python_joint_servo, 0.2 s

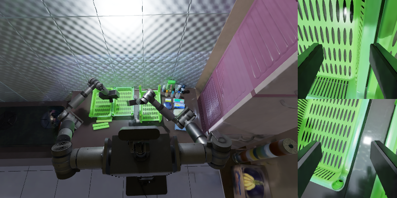R joints 148 -103 -134 -71 26 89 39, 498 72 164, 42 30 -86, 26 -94 -20, 42. L joints -133 -71 143 -74 134 -79 -40, 568 254 95, 14 -18 -97, 0 98 -18, 39. Camera -132 -33 1419, 46 -2 -89, -4 -100 0
right.servo_j([2.579, -1.796, -2.342, -1.235, 0.448, 1.555, 0.689])
right.gripper.move(0.042)
left.servo_j([-2.326, -1.244, 2.492, -1.290, 2.333, -1.377, -0.699])
left.gripper.move(0.039)

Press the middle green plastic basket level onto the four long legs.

right.servo_j([2.604, -1.832, -2.360, -1.048, 0.406, 1.426, 0.800])
left.gripper.move(0.038)
